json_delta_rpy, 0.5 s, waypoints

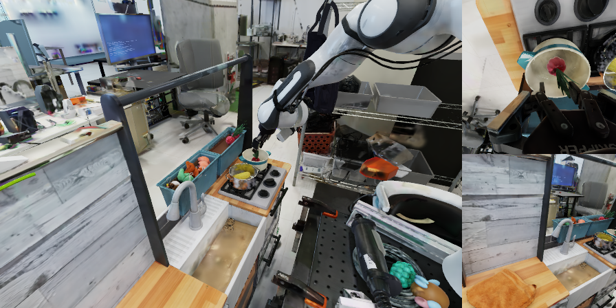R 637 -418 131, 34 -11 -94, 12 99 -7, 46. Camera 306 434 644, 41 -75 -52, -88 -48 0

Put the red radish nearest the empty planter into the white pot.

{"arm": {"position": {"x": -56.3, "y": 33.8, "z": 91.4}, "rotation": {"roll": 4.1, "pitch": 7.7, "yaw": 5.2}, "grip": 0.52}}
